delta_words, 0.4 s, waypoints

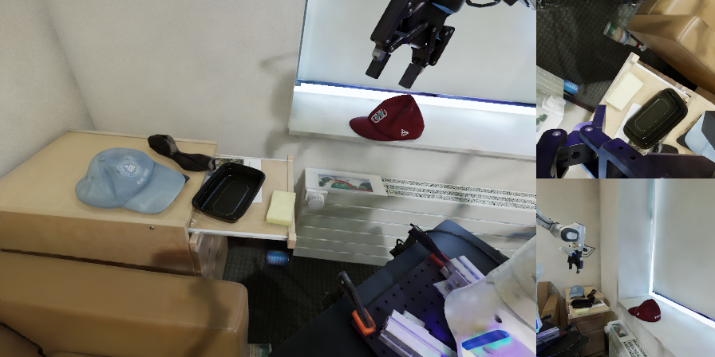R 213 140 440, -25 96 -11, -86 -27 -44, 86. Camera 506, 4 64 77, 100 -7 0

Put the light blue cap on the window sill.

R left 153 down 94 away 12 cw 8 tipleft 20
